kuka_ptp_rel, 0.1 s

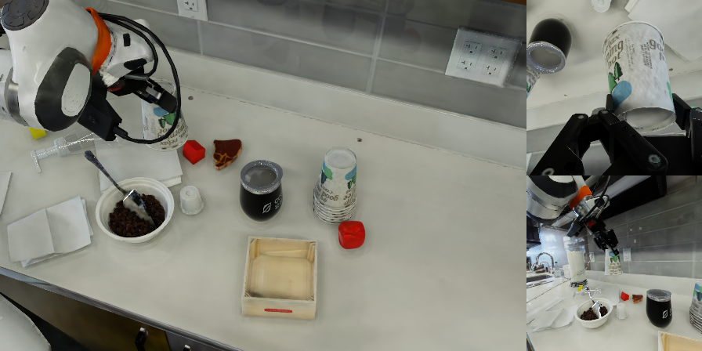R joints -6 -34 14 -155 -2 153 17, 478 45 280, 53 -7 -84, 15 99 1, 64. Camera -89 -502 999, 54 32 -78, 50 -86 0

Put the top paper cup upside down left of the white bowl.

PTP_REL {A1 0.19, A2 -0.75, A3 1.81, A4 -0.22, A5 0.15, A6 -0.52, A7 2.13}
GRIP(62.9)
